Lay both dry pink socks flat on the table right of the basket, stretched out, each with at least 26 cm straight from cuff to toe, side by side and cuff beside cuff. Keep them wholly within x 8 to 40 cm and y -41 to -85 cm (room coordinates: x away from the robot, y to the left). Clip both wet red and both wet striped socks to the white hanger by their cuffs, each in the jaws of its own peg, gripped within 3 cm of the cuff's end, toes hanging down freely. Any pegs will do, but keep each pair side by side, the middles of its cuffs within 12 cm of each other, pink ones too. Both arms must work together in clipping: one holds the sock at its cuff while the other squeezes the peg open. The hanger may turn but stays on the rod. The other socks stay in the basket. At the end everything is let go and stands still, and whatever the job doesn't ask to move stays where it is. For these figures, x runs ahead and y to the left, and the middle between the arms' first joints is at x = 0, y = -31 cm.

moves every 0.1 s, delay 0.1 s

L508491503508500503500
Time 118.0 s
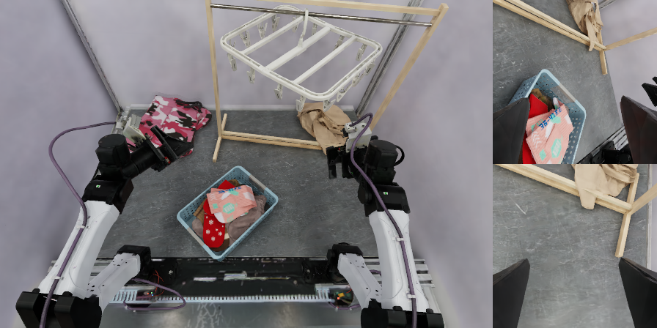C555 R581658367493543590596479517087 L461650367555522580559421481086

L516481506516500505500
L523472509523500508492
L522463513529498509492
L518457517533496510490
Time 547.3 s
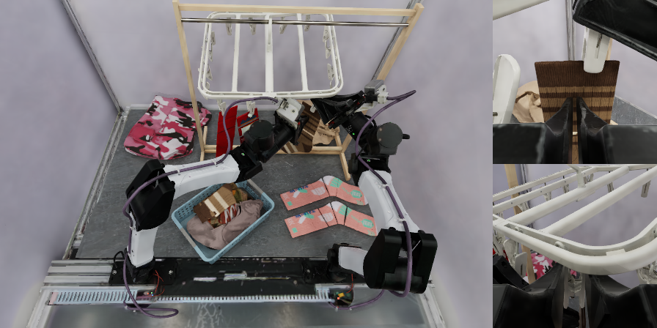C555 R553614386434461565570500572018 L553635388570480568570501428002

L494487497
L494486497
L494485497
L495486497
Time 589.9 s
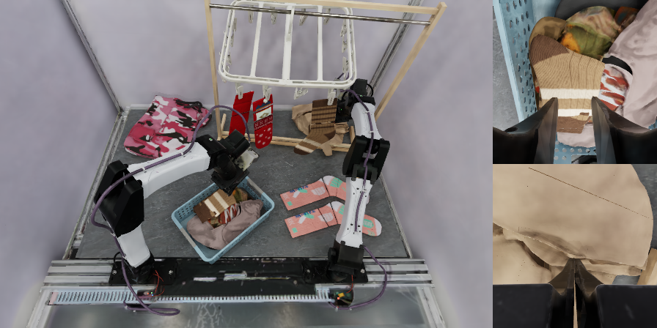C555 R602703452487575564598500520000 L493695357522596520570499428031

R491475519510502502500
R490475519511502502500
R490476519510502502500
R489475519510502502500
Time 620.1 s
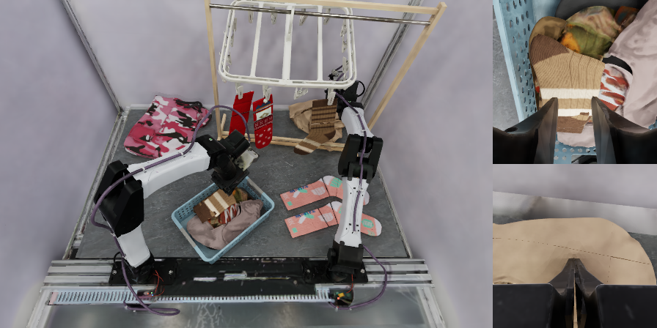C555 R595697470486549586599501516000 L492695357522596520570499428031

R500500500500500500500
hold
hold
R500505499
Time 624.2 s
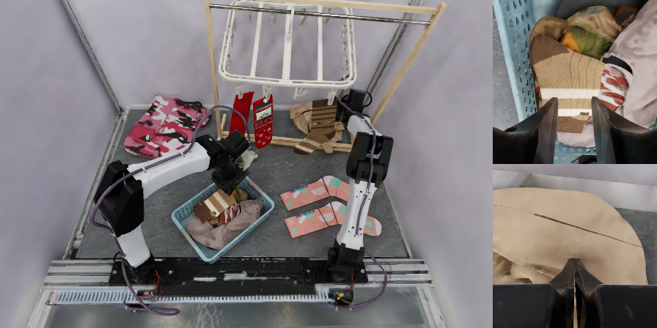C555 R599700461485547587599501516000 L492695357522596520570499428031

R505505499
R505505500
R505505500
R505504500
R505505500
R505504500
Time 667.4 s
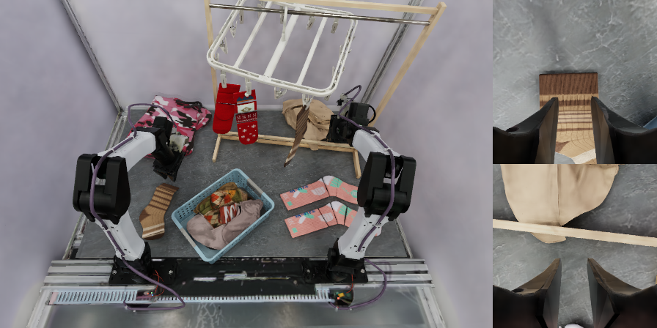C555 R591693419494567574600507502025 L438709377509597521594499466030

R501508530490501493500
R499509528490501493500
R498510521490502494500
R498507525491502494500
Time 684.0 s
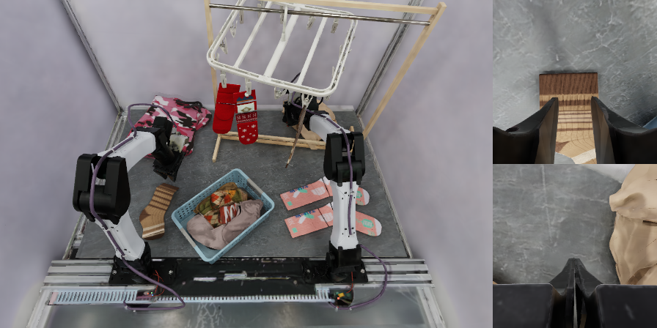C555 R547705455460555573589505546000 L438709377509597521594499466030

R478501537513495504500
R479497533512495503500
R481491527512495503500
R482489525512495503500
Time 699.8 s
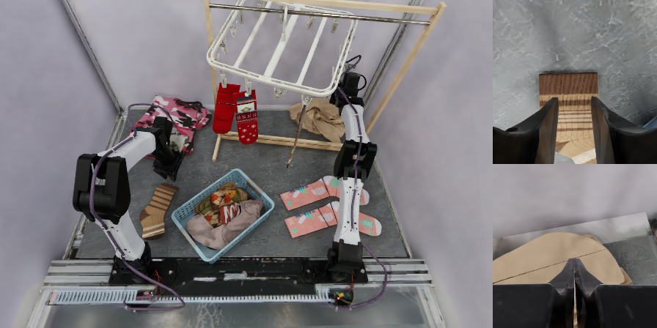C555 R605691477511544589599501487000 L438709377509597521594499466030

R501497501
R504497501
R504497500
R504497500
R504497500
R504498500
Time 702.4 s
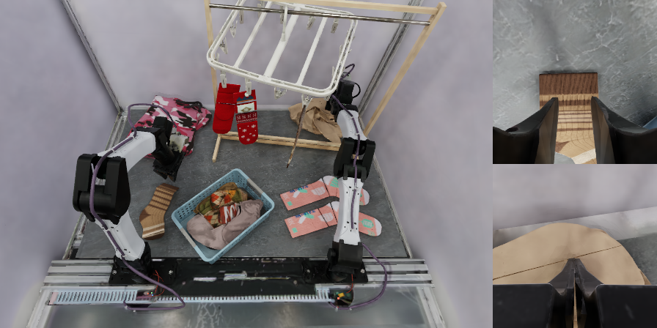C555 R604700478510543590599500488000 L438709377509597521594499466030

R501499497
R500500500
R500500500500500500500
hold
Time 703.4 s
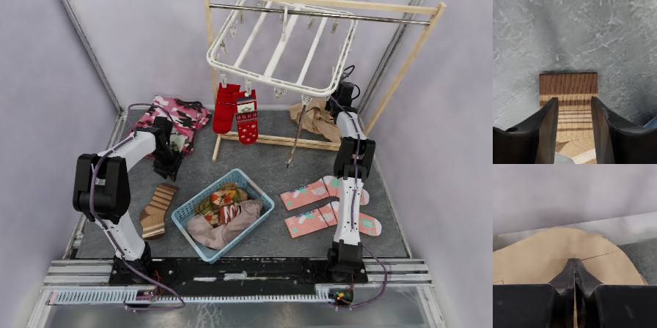C555 R604701479511539591599500488000 L438709377509597521594499466030

R500511492496500500500
R500511492496500500500
R500511492495500500500
R500511492495500500500
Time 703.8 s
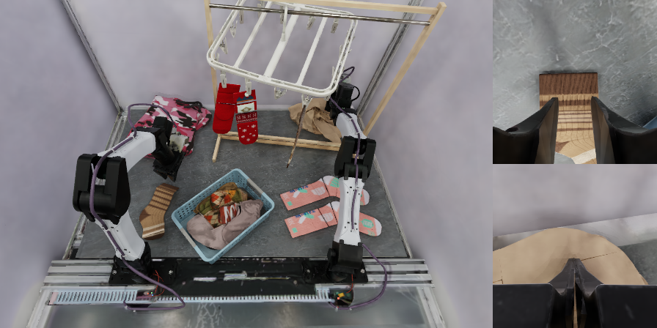C555 R604701479511537592599500488000 L438709377509597521594499466030

R500511492494500501500
R500511492494500500500
R500511492495500500500
R500510493495500500500
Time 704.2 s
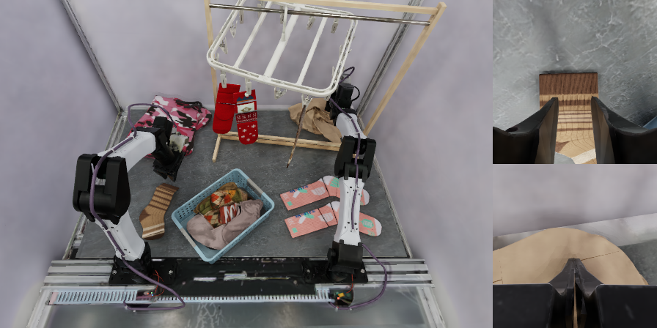C555 R604701478511538592599500488000 L438709377509597521594499466030

R500510494495500501500
R500510496496500501500
R500510496496500501500
R500509497496500501500
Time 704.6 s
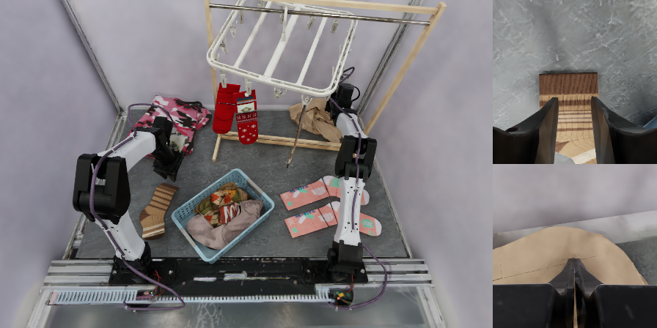C555 R604701478511538592599500488000 L438709377509597521594499466030

R499509497496500500500
R500507498497500500500
R499507498
R500507499
R500507499
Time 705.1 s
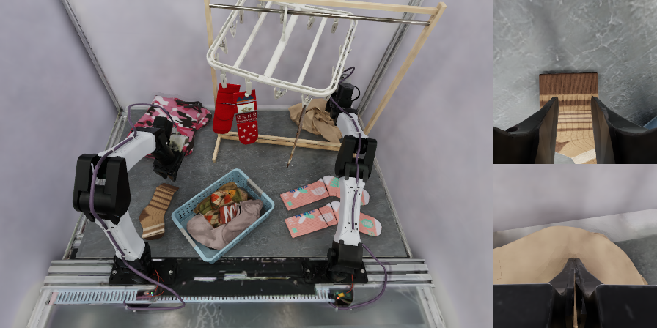C555 R604701477511539591599500488000 L438709377509597521594499466030

R500506499
R500506499
R501506496
R502506493
R503507489
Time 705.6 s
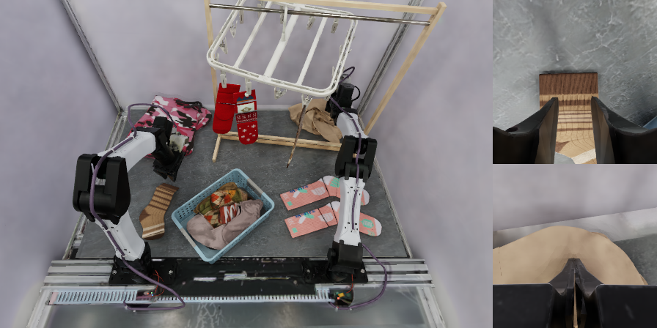C555 R604701477511540591599500488000 L438709377509597521594499466030

R503507487
R504507488
R504506489
R504507489
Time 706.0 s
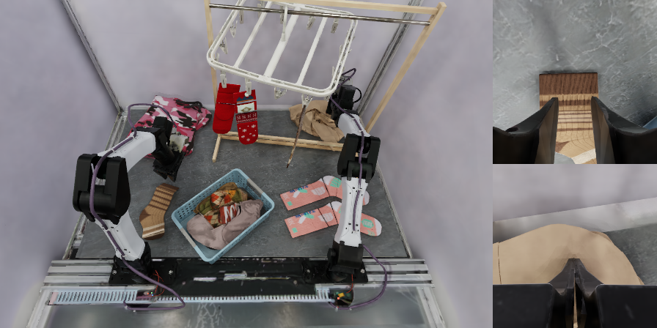C555 R605701473511541590599500488000 L438709377509597521594499466030

R504507488
R505506488
R505506488
R506506488
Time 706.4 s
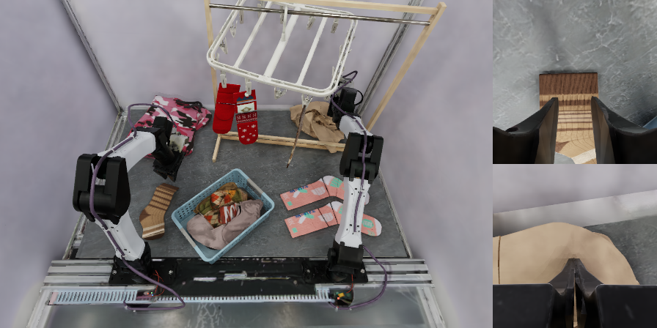C555 R605702469511542590599501488000 L438709377509597521594499466030

R506506488
R505506491
R505506492
R506506491
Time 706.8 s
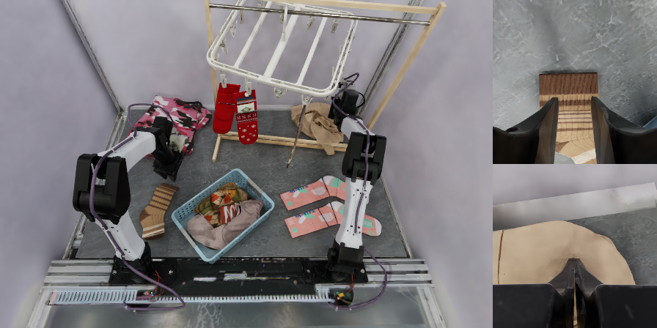C555 R606702467510542590599501488000 L438709377509597521594499466030

R506506491
R506506490
R506505490
R506506491
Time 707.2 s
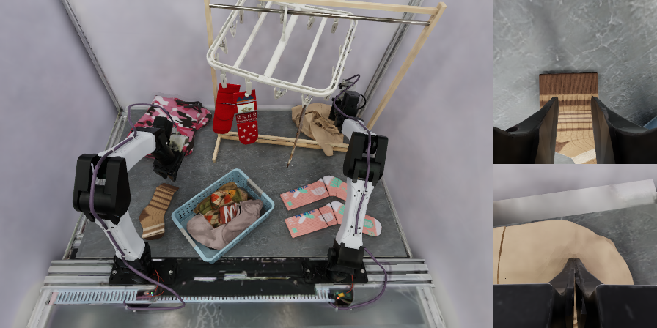C555 R606702465510541591599501489000 L438709377509597521594499466030

R506506493
R505506495
R505506497
R505506497
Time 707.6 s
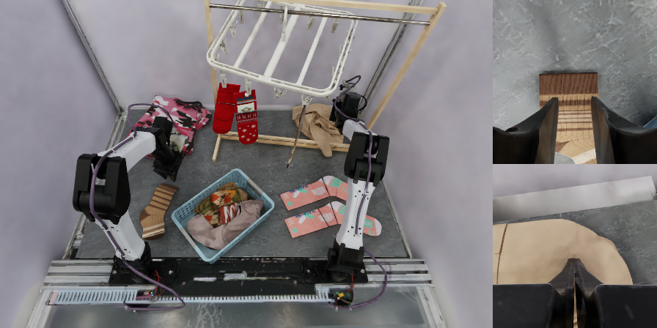C555 R607702464510541591599501489000 L438709377509597521594499466030

R505506497
R505506497
R504505497
R504506497
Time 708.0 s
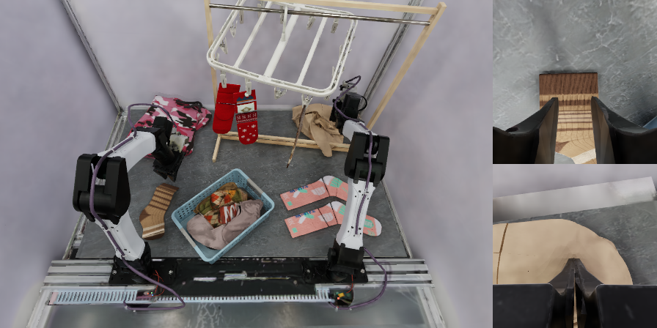C555 R607702464509541591599501489000 L438709377509597521594499466030

R504505497
R506506498
R509506499499503500500
R512506500499504500500
R514507500499505500500
R517506502500506500500
R519506503500507499500
R522506504500508499500
R524508504500508500500
R523508504500508499500
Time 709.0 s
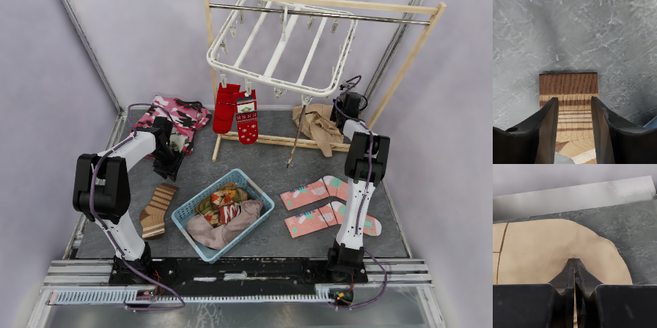C555 R607702463509542590599501489000 L438709377509597521594499466030

R522508505501508499500
R521508505501508499500
R520508505502508499500
R520508504502508499500
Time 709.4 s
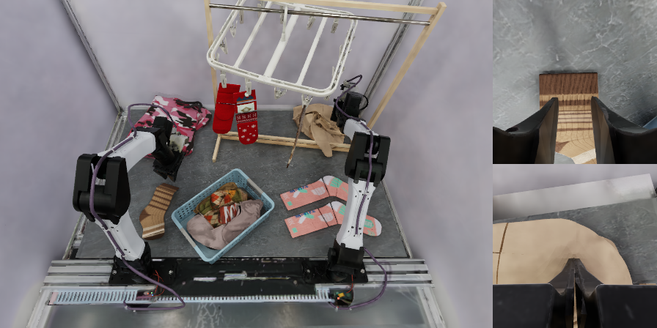C555 R607702463510543590599502489000 L438709377509597521594499466030

R520508504502507499500
R519508504502507499500
R518507504502506498500
R517508504501506498500
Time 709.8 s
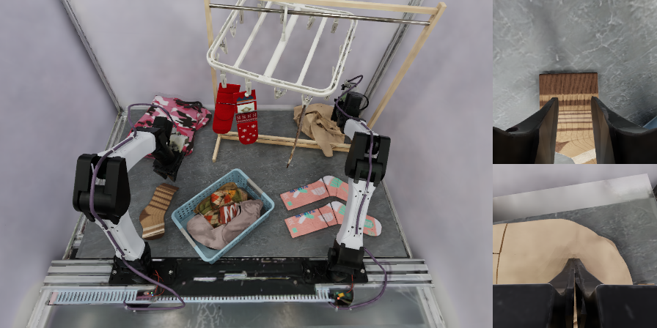C555 R608702464510542590599502487000 L438709377509597521594499466030

R516508504501506498500
R516507504501506498500
R516508503501506499500
R515507502501505499500
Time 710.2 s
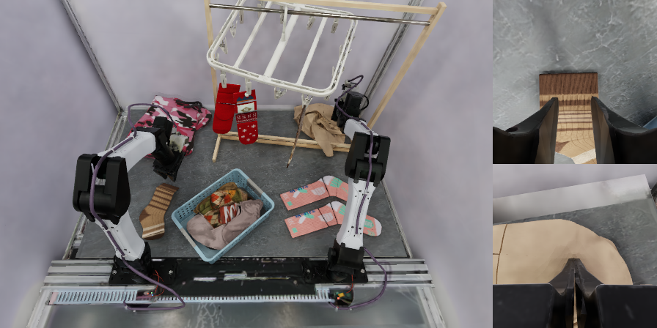C555 R609702464511542590599502487000 L438709377509597521594499466030

R515507502501505499500
R514508502501505499500
R514508502501505499500
R514507502501505499500
R514507502501505499500
R512507502501505499500
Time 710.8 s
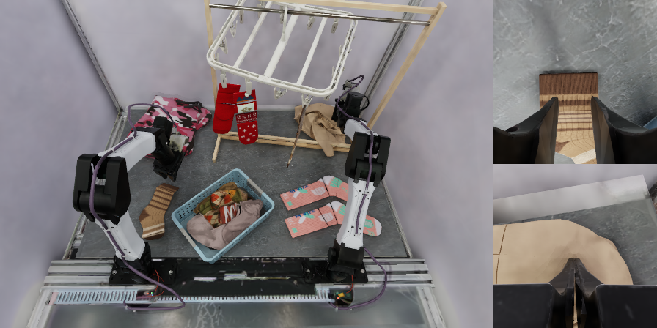C555 R609702464512542590599502486000 L438709377509597521594499466030

R512507502501504498500
R511507502500504498500
R511507502500504499500
R511507502500504499500
R510507501500504499500
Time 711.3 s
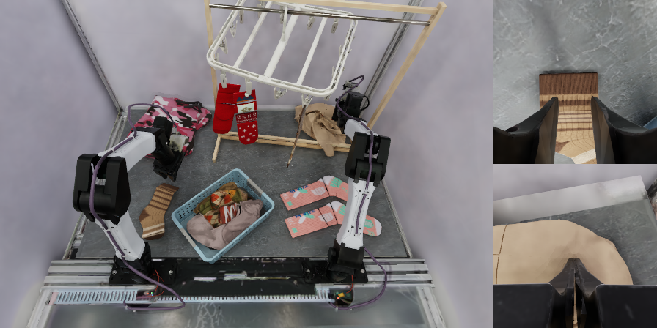C555 R610702464513542590599502485000 L438709377509597521594499466030

R510507501500503499500
R510507501500503499500
R509507501500503499500
R509507501500503499500
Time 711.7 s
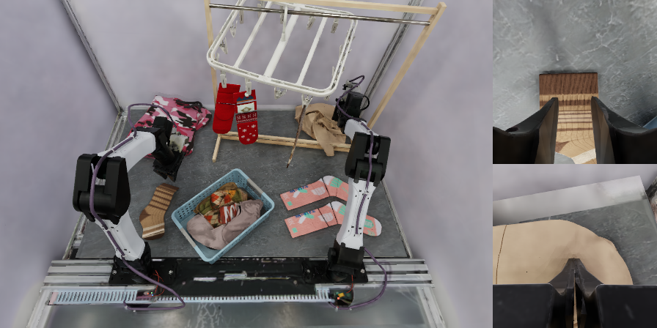C555 R610702464513542590599502485000 L438709377509597521594499466030

R509507501500503499500
R509507501500503499500
R509507501500503499500
R509507501500503499500 L495507492
R509507501500503499500 L489513484500499500500
R509507501500503499500 L490513484
R509507501500503499500 L489514486
R509507501500503499500 L490513493503499500500
R509507501500503499500 L492513495503500500500
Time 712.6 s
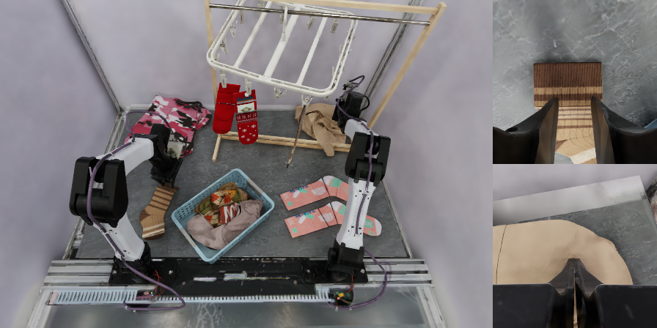C555 R610702464513542590599502485000 L436713372508598519595498468030

R509507501500503499500 L494514496
R509507501500503499500 L496512501503501500500
R509507501500503499500 L497512502503501500500
R509507501500503499500 L497510502
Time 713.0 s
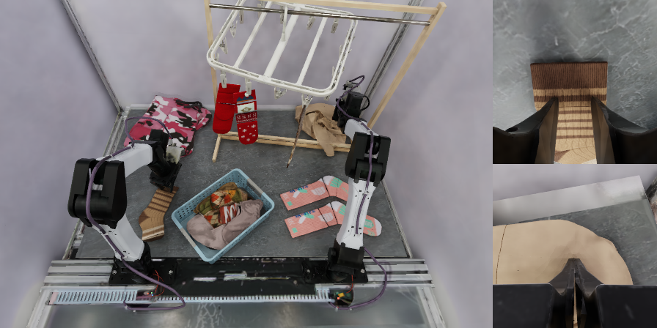C555 R610702464513542590599502485000 L435717370508598520595499469030

R509507501500503499500 L497510501
R509507501500503499500 L496511499
R509507501500503499500 L496513496
R509507501500503499500 L496513495
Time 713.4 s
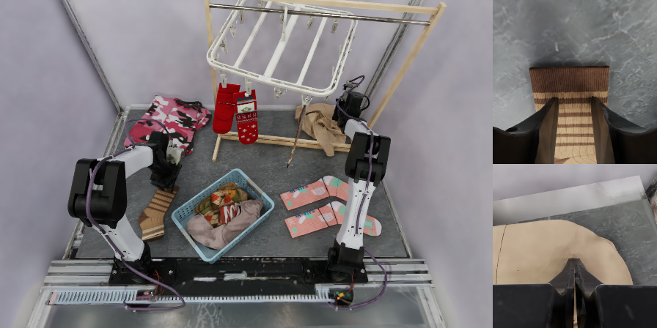C555 R610702464513542590599502485000 L435719370508597521595499469030

R508507501500503499500 L496511495
R508507501500503499500 L496511495499501500495
R509507501500503499500 L496511495499501500495
R509507501500503499500 L496511495499501500495
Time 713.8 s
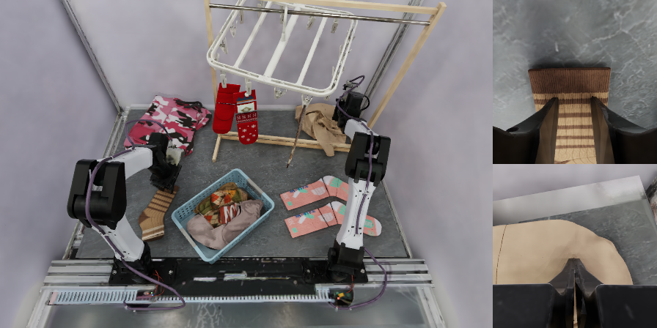C555 R610702464513542590599502485000 L434719371508597523595499469027

R509507501500503499500 L496511495499501500490
R508507501500503499500 L497511495498501500495
R508508501500503499500 L497511495498501500490
R509507501500503499500 L497510494498501500491
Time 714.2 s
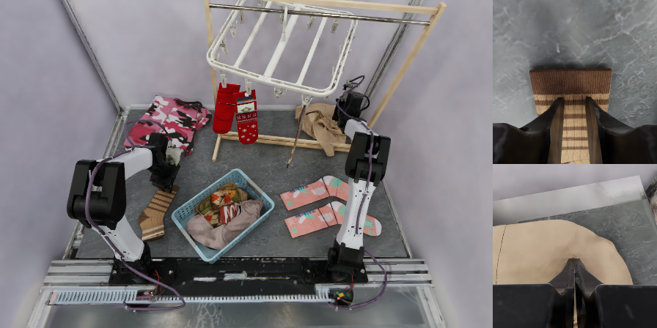C555 R610702464513542590599502485000 L434719371508597523595499469019

R508507501500503499500 L497510494498501501495
R508507501500503499500 L497509494497501501493
R508507501500503499500 L497509494497501501494
R508507501500503499500 L497509494497501501494
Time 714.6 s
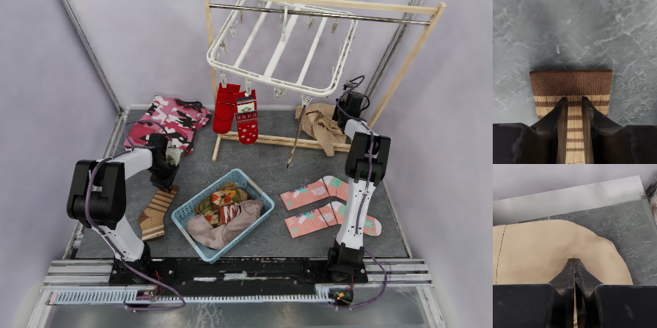C555 R610702464513542590599502485000 L434719371509597524595499469009

R508507501500503499500 L497509494497501500495
R508507501500503499500 L497509494497501500500
R509507501500503499500 L498508494497501500500
R508507501500503499500 L498508494497501501500
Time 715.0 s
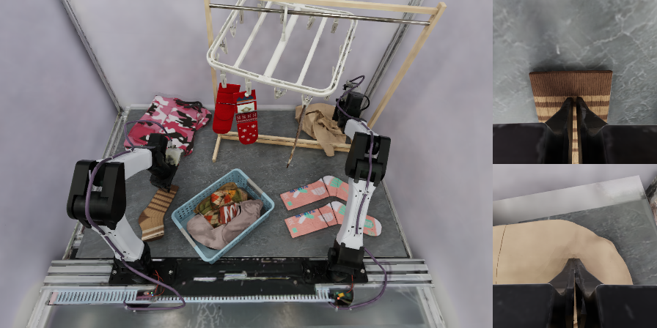C555 R610702464513542590599502485000 L434720371509597524595499468002

R508507501500503499500 L498508494497501501500
R508507501500503499500 L498508494497501501505
R508507501500503499500 L498508494497501501500
R508507501500503499500 L498508494497501501500
R508507501500503499500 L498508494497501501500
R508507501500503499500 L498508494497501501500
R508507501500503499500 L498508494497501501500
R508507501500503499500 L498508494497501501500
R508507501500503499500 L498508494497501501500
R506498500500502499500 L498499495497501501500
R504488500500500499500 L499490497497501501500
R502479499499499499500 L500477497501501500500
R500470499499498499500 L501464498504501499500
R496461496500496499500 L502451499513500496500
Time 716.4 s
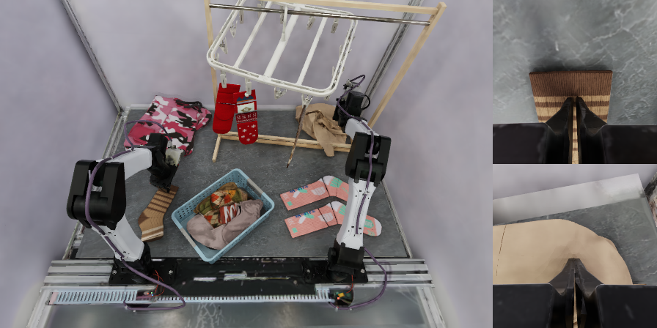C555 R611702463513545588599502484000 L434718369509597522595499468002

R492451495501494498500 L503441502521500495500
R486448483503492498500 L504441502524500493500
R480444472505490499500 L506449497522501493500
R479444473507490499500 L506466497516501494500
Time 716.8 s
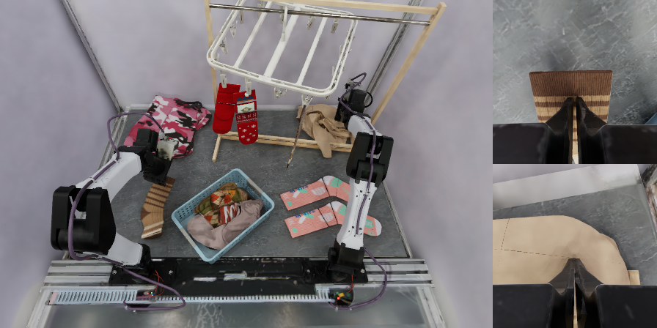C555 R612702457513553584599500485000 L434701369513589543595501469002

R475442473510488500500 L507469499515502493500
R472440476513487500500 L507467501517502493500
R472443480514488500500 L507467503517502493500
R474436480517487499514 L509460504519503493500
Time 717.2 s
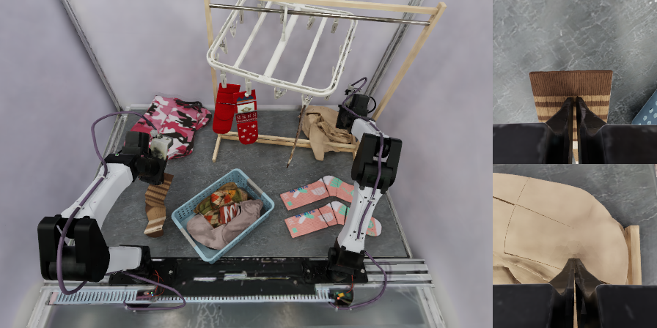C555 R607701443507559580599501490000 L435693367518582554595500468002

R475434480519487499507 L510457506519504492500
R475439478518487500505 L510460506517504492500
R479438477521488500507 L511458506517505492500
R483437477523488499511 L513455507517507492500
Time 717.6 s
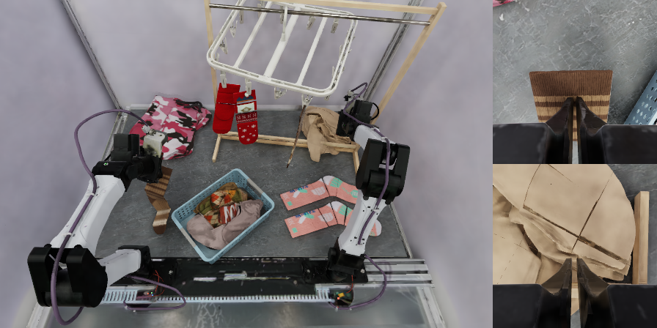C555 R603697432502559580600503496007 L437683367524572565594499466002

R484440473524488499509 L515451508518508492500
R485439488524489499500 L512457509515506493500
R486436491526489499516 L512451510517507494500
R486437489527488498516 L512447510518508493500
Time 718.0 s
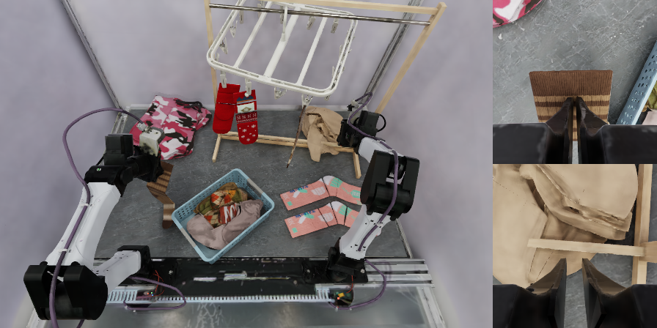C555 R602695420498557582600504499019 L440676366532564570592496461002

R486442477527488499512 L514441510520509492500
R487442484525489498500 L512446510518508494500
R486437487527488498514 L514445509518508494500
R485436486528486498514 L514445508518508494500
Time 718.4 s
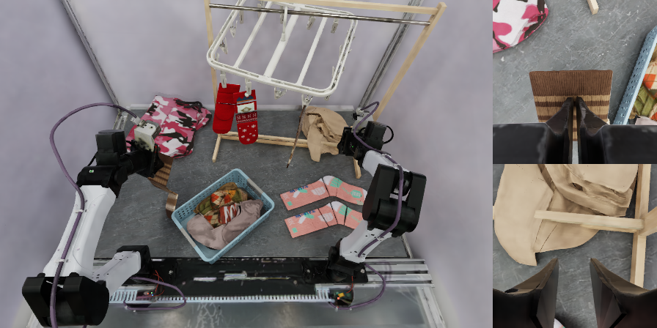C555 R602692409495552585600506502034 L442666367539555574590495456002

R484442475527485498510 L514440508520509493500
R485445482525487498500 L512446507518507494500
R481432482529483499506 L514436506521509492500
R476422480532478500506 L518428505523511490500
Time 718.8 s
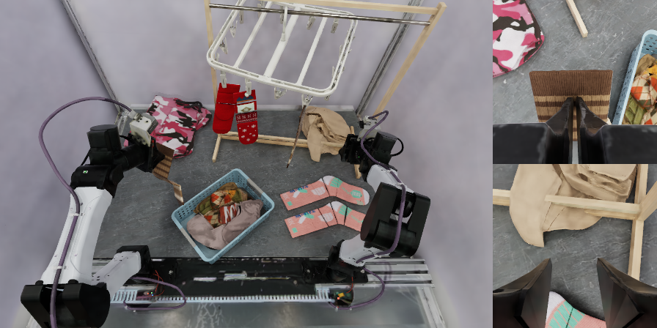C555 R601687398490544589599508507045 L445657368546544577587496450002

R477430485528479500505 L515437505520509491500
R476422485530477500500 L517430504522510490500
R470419487531474501500 L519426502523511490500
R471433490526477500500 L516436502520509491500
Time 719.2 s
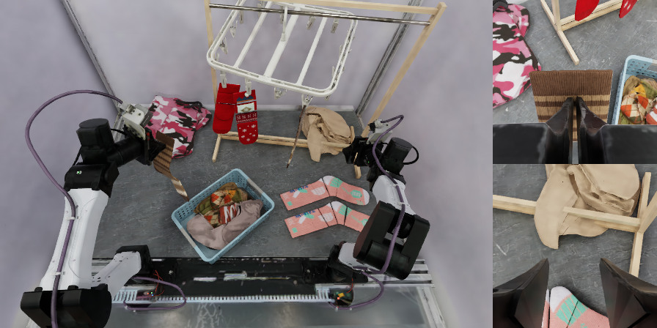C555 R600677392480532593598511517049 L448646369554531578583497444002

R472430486527477500500 L512448501516507494500
R470430483527476500500 L507465500511504496500
R471433483525477500500 L505474499507503497500
R470429482526476500500 L503476499507502498500
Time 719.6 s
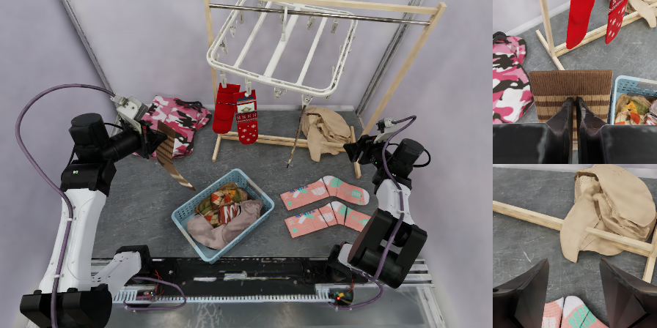C555 R597664389465515593594513533049 L451637370560521578580498439002

R466427482525474500500 L503477499507502498500
R467431483524475499500 L502479500506501498500
R467427486524475499500 L501486500504501499500
R466423489523475499500 L501493500
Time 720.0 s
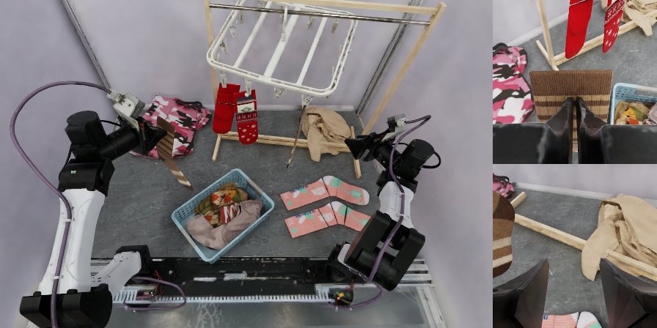C555 R592654386452501588587516548049 L452632369561515578579500438002

R471434492521479497500
R474443491519483495500 L500503500
R472445490518483494500 L499503500
R469443492518482495500 L499503500
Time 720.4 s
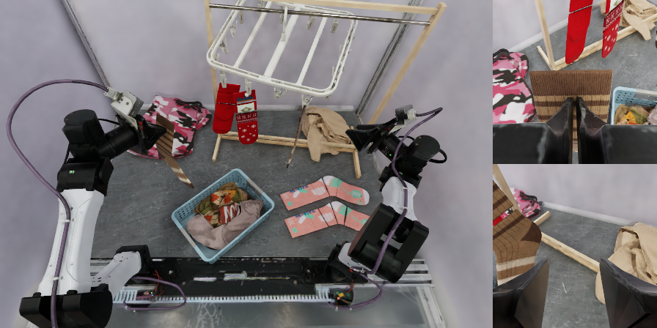C555 R589645387443492582580516557049 L452630369561514578578500438002

R468441494518482495500 L500503500
R471450491516485494500 L500503500
R472455488515486494500 L500503500
R473458488515487494500 L499503500
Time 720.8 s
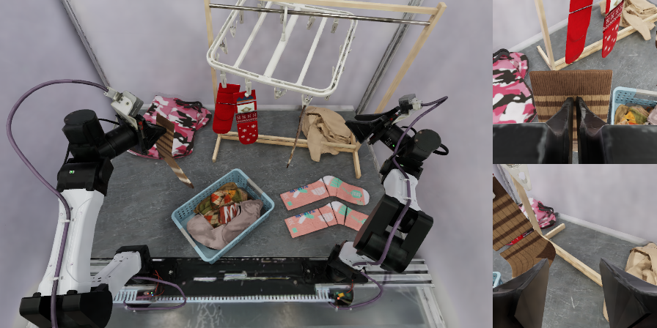C555 R586636389436486575574515566049 L452630369561514578578500438002

R474460489515487494500 L499503500
R474463489514488494500 L500503500
R476465488514489494500 L500502500
R476465487514490493500 L500502500
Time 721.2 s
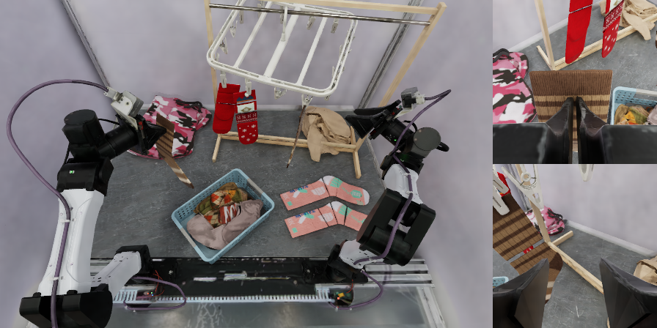C555 R584632390432482571570515570049 L452631369561514578578500438002

R476467487514490493500 L500502500
R476469487513491493500
R477471487512491493500
R479475487512492493500
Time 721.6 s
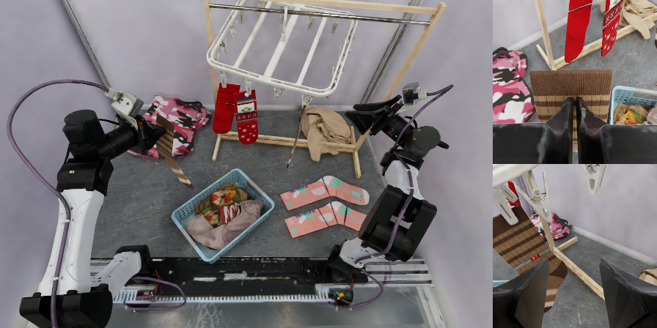C555 R583628390430480568567514573049 L452631369561515577578500438002

R481477487512493493500
R482480487511494493500
R482480487511494492500
R482480487511494492500
